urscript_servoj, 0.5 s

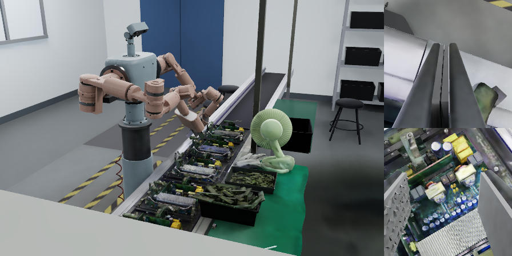R joints -8 79 4 -101 70 60 34, 374 6 203, 21 54 -81, 87 -49 -10, 39. L joints -115 -64 145 -111 -73 118 87, 187 340 59, -61 -1 -79, -27 94 20, 0. Camera 946 -1677 893, -32 88 -34, 94 34 0
servoj([-0.1360, 1.3792, 0.0685, -1.7555, 1.2137, 1.0532, 0.5876]) # right
rq_move(134) # right
servoj([-2.0152, -1.1195, 2.5274, -1.9327, -1.2807, 2.0570, 1.5161]) # left
rq_move(255) # left

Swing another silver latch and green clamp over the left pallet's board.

rq_move(130) # right
servoj([-2.0006, -1.0707, 2.5060, -1.9111, -1.2709, 2.0473, 1.5861]) # left
